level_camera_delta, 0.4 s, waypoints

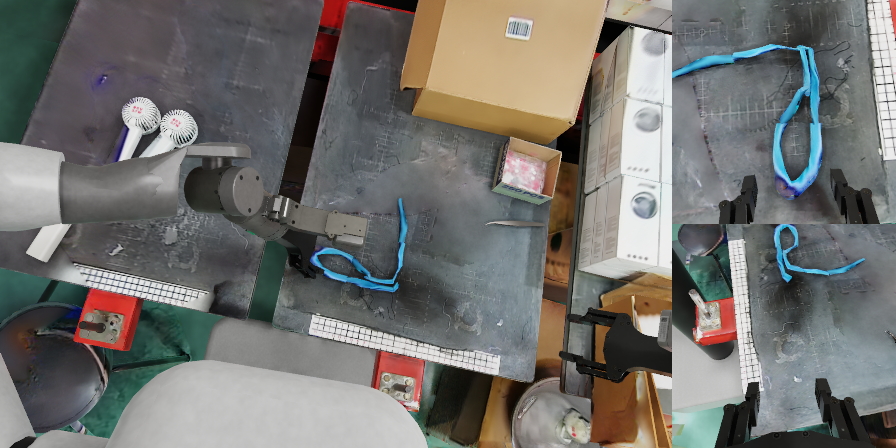R 397 706 29, -73 64 24, 32 0 95, 47. L 48 806 170, 52 85 -10, -20 1 -98, 61. Camera 867, 8 96 25, 100 -9 0

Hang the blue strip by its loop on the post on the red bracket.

R501500499500500500501 L502541498500500500501
